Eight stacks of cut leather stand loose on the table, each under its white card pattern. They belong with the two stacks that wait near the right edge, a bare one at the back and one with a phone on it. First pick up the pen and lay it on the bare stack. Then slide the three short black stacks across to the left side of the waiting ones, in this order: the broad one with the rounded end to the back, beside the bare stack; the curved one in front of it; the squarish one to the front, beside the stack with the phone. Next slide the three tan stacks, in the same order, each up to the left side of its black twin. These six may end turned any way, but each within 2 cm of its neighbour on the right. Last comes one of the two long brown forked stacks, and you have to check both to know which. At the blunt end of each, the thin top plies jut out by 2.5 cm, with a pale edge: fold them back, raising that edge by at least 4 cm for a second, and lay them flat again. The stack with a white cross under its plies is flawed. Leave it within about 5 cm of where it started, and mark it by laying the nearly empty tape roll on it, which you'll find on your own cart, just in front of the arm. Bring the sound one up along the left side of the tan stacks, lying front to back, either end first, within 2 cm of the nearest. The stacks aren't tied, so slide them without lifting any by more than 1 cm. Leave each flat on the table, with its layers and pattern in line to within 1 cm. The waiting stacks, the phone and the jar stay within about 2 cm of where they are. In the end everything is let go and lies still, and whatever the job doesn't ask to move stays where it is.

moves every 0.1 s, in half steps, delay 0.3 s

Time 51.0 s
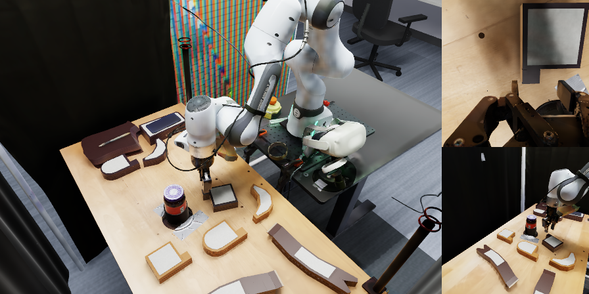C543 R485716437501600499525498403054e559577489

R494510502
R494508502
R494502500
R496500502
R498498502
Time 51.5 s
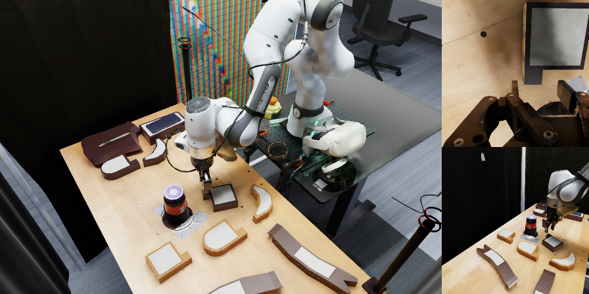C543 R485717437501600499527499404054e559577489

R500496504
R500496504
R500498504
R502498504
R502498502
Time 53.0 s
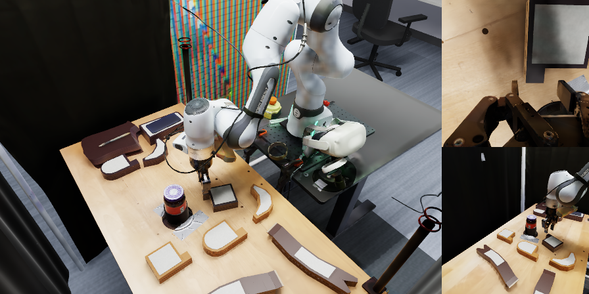C543 R484718437501600500528500404054e558578488

R504576498
R502578494
R505574490
R501552490494502500500
R497532488492502499500
R493518487492502499500
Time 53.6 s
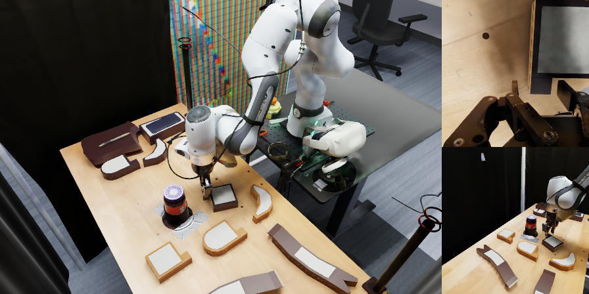C543 R485725439501600503528503404054e557581485

R493510487492500499500
R493510487492500499500
R495510488492500499500
R495510492
R496510496
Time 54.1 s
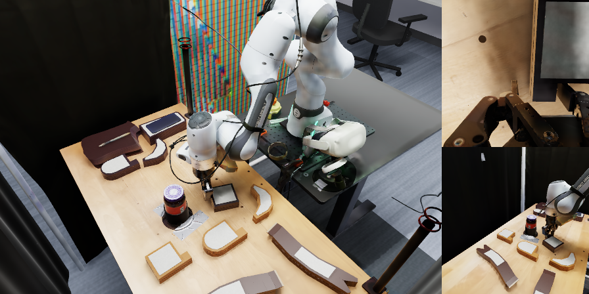C543 R486729439501600503527503404054e555583483

R496506498
R498504498
hold
hold
hold
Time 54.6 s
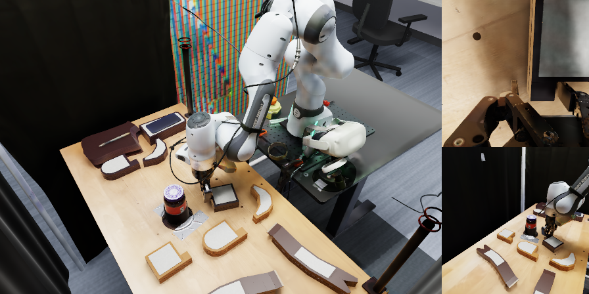C543 R485731438502600500527499404054e554584483

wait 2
R502498500500500500460
R502498500500500500460
R502498500500500500460
R502498500500500500460
R502498500500500500469
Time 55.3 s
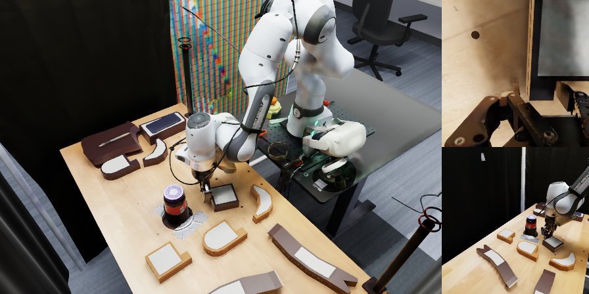C543 R485731437502600500527499404046e554584483

R502498500500500500472
R502498500500500500472
R502498500500500500472
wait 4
R497496508500496500490
R491494513500490500490
R476496532500476500490
R461496549500464500490
R443496576500446500490
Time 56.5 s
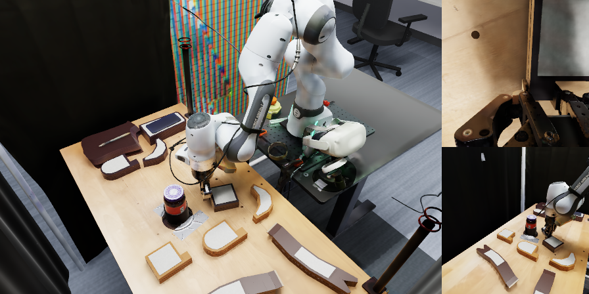C543 R485731437502600500528499404028e553584483

R432496594502430500490
R429496607502418502490
R428496611502412502490
R436494614500410502490
R442492616500408500490
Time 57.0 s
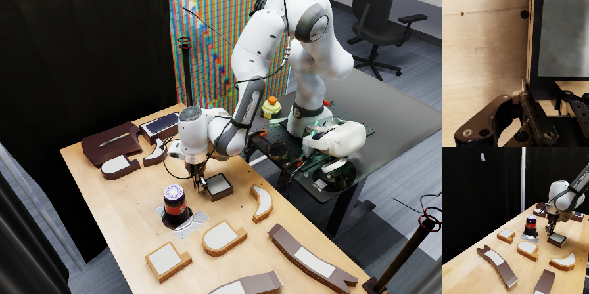C543 R477731447502600500554499416028e549584487

R450490619500406500490
R456488621502406500490
R464486620502410502490
R470486616500412502490
R479488605500422502490
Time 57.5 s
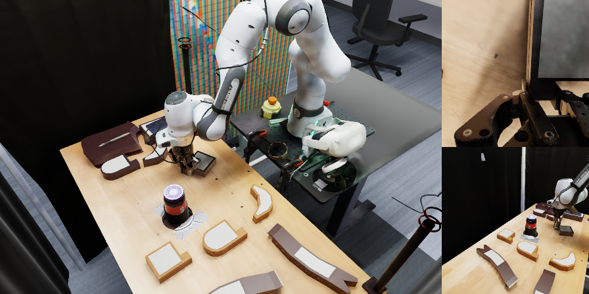C543 R465731468502600500591499458028e541584497

R484488595500432502490
R489490577502444502490
R492492564502454502490
R497492544502466502490
R500492532502474502490
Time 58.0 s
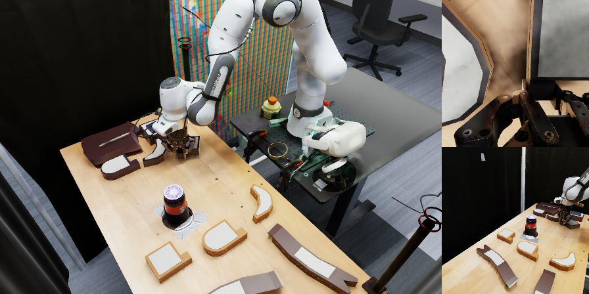C543 R458730488501600500600499505028e537583508

R501496520502484502490
R503502512502490502490
R503502510502494502490
R503500508
R501500508
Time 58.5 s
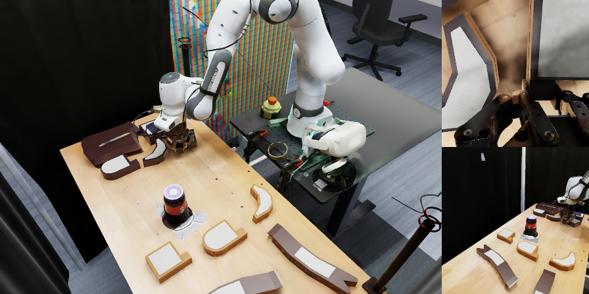C543 R457730494501600500598499522028e536582512

R501500508
R501500508
R501500508
R501500508
R501498508
R502498504
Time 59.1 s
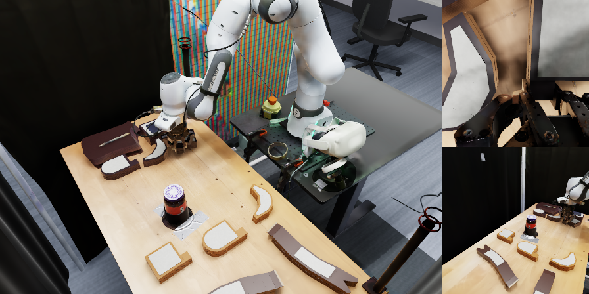C543 R457730495501600501597499524028e536582512

hold
hold
R500496498
R500496498
hold
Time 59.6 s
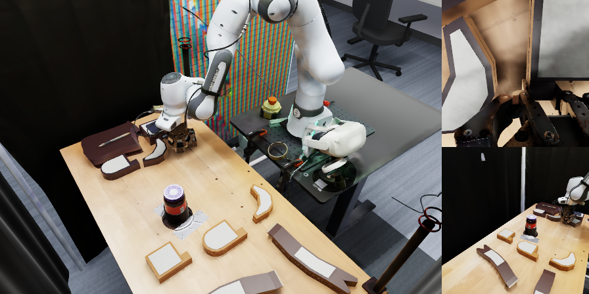C543 R457731496500600501597499525028e536582513

hold
hold
hold
hold
hold
R502500500500500500522
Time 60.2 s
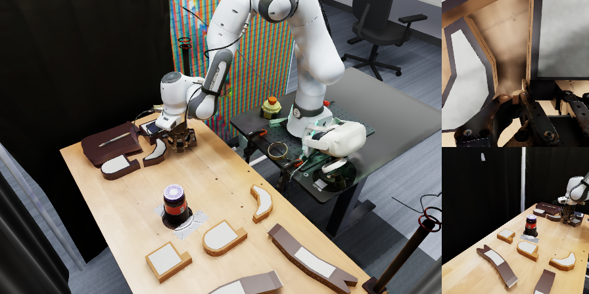C543 R457730496500600501597500524028e536582513

R502500500500500500522
R502500500500500500522
R500502500500500500514
hold
hold
hold
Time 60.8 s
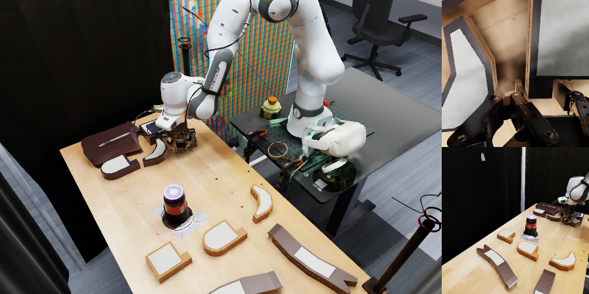C543 R457730496500600501597500524048e536582513

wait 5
R500486498
R500470498
R503430490
R507394482
R527386460500510498500
R542392439500516496500
R569426400500530496500
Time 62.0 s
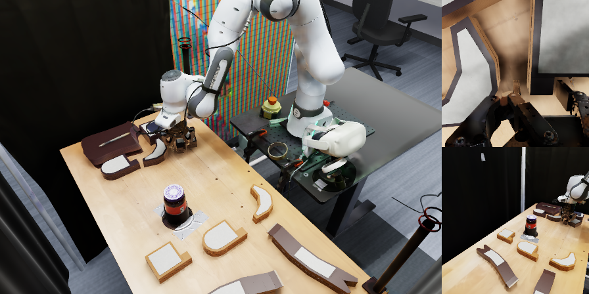C543 R456727495499600501597501524050e538580513

R589458372502540496500
R602482349502550496500
R607492339502554496500
R605494339502556496500
R601492342502558498500
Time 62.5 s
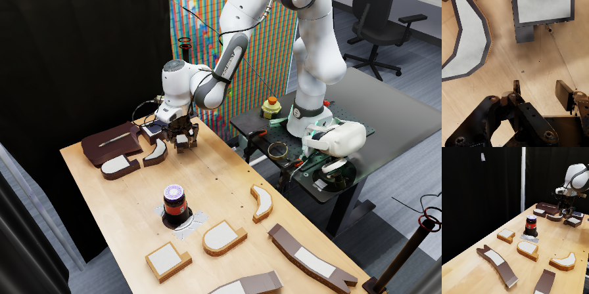C543 R464712479499600500600501508050e549573512

R597490344502558498500
R595490344502558498500
R589488342504558498500
R585490339504560498500
R581496335504560498500
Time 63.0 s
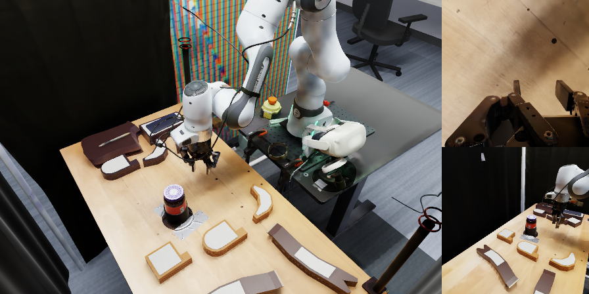C543 R484711446500600499596500473050e556572503

R579502331504558496500
R573508339504556496504
R567510344504552496500
R551518369506544496500
R540524388506538496500
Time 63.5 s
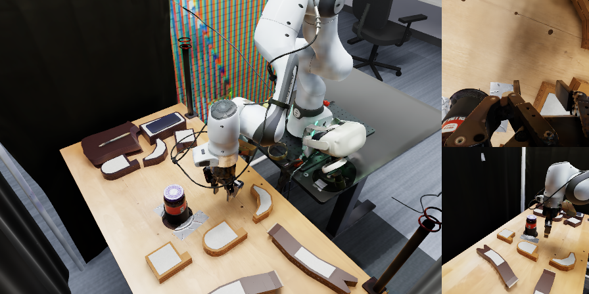C543 R503708416500600499580499439050e561574493

R519532425506526498500
R503538454506516498500
R493532480506508498500
R487522491506504498500
R486512493
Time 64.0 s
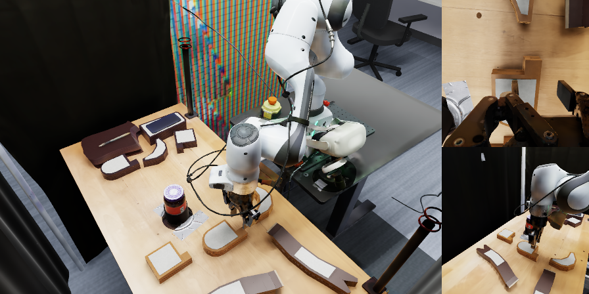C543 R514710395501600498562498422054e562579483

R488506493
R490506495
R492506497
R494506498
R496506498
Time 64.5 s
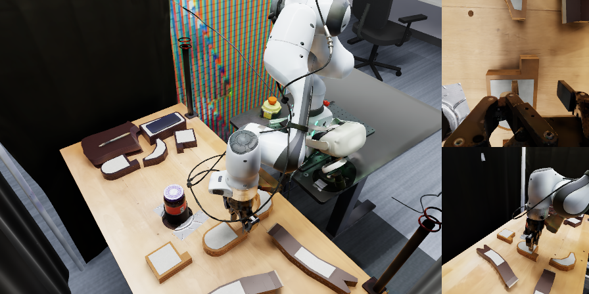C543 R514712393501600499560499420054e561582481

R498504498
hold
hold
hold
hold
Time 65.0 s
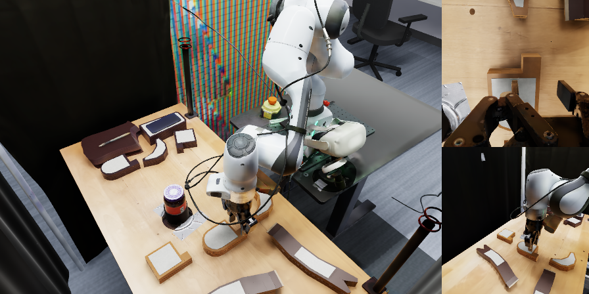C543 R513713393502600501560500420054e560583480

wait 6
R511508511
R521518517
R530542526498498500500
R536562530
R527576522
R515584511
R504576500
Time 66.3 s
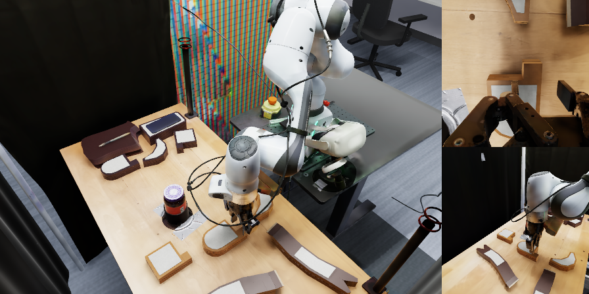C543 R515716395502600502560500420054e560584479

R497564492
R495542490
R493524487
R491510487
R493506487
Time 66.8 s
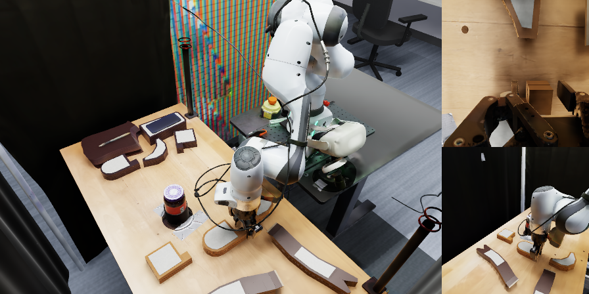C543 R518729398502600502561500421054e559587476

R493506489
R495508490
R495508492
R496508494
R496506498
